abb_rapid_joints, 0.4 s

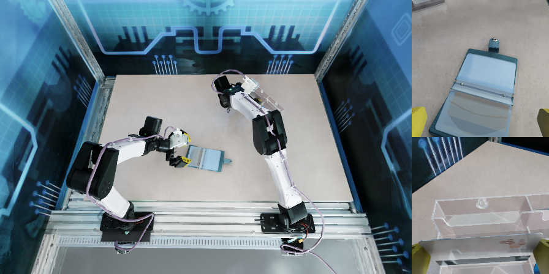R joints 25 145 122 -44 62 64, 556 -208 99, 54 -72 -44, -80 -60 -1, 85. L joints -18 93 42 -5 54 50, 273 78 87, 6 -86 -51, -100 -8 1, 93. Camera -159 -6 953, 50 1 -87, 1 -100 -1
T_ROB_R: MoveAbsJ [25.2,144.7,122.5,-44.3,62.0,64.4], vmax, fine, tool0;
T_ROB_R: g_MoveTo 85.0;
T_ROB_L: MoveAbsJ [-17.7,93.0,41.7,-5.2,53.5,50.1], vmax, fine, tool0;
T_ROB_L: g_MoveTo 92.8;

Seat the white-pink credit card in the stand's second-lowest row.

T_ROB_R: MoveAbsJ [26.5,142.8,114.7,-36.2,65.0,62.8], vmax, fine, tool0;
T_ROB_R: g_MoveTo 74.2;
T_ROB_L: g_MoveTo 93.3;
